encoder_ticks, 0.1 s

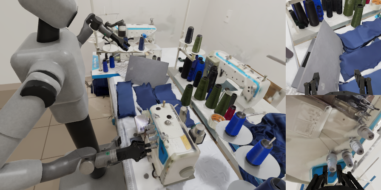R joints -53 33 -7 -114 -88 35 -25, 313 -294 163, 100 0 2, -2 50 87, 18. L joints 24 43 -56 -118 -15 60 -71, 361 425 310, 74 -33 -59, -39 -92 4, 72. Camera 194 -655 786, 19 74 -65, 97 -25 0
1447,2421,1974,754,1041,2441,1760,18,2319,2533,1409,704,1879,2726,1244,72

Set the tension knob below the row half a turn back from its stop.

1455,2429,1962,758,974,2472,1802,29,2319,2533,1409,704,1879,2726,1244,72
